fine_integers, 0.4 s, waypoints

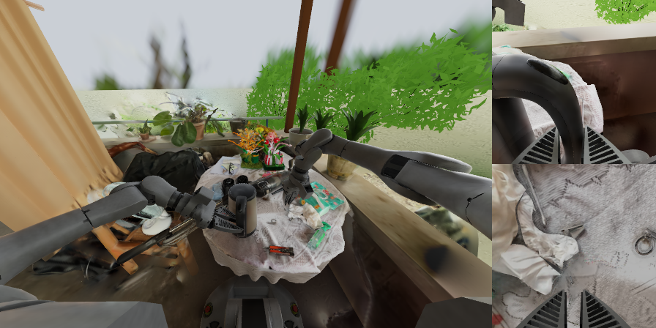R 434 -199 67, 16 7 -98, -29 96 2, 15. L 229 53 153, -5 -86 -50, -100 6 0, 25. Base. Camera -115 26 625, 87 0 -50, 0 -100 0
43393,-19863,6681,-4376,29373,721,1466,22889,5268,15343,15280,-16229,8832,2469,0,0,0

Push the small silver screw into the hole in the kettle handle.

43812,-19546,5019,-8116,29416,526,1416,22926,5237,15266,15243,-16205,8831,1722,-44,6,-8
